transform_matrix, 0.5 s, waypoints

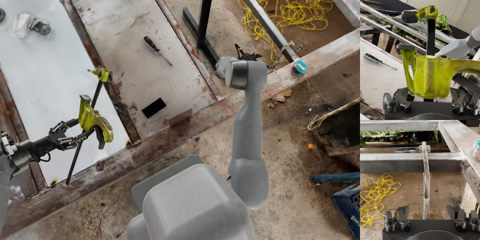R 456 -744 -48, -1 -86 -50, -100 1 0, 69. L 436 139 289, 13 -94 -32, -88 -26 40, 79. Camera 87 -35 1103, 25 -14 -96, -48 -88 0
right matrix: -0.003 -1.000 -0.011 0.456 -0.505 0.011 -0.863 -0.744 0.863 0.003 -0.505 -0.048; gripper: 0.069
left matrix: 0.462 -0.878 0.128 0.436 -0.230 -0.258 -0.938 0.139 0.856 0.404 -0.322 0.289; gripper: 0.079

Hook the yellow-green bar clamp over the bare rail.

right matrix: 0.115 -0.982 0.150 0.536 -0.888 -0.170 -0.427 -0.524 0.445 -0.084 -0.892 0.001; gripper: 0.070
left matrix: 0.462 -0.878 0.127 0.436 -0.230 -0.257 -0.939 0.139 0.857 0.404 -0.321 0.289; gripper: 0.040
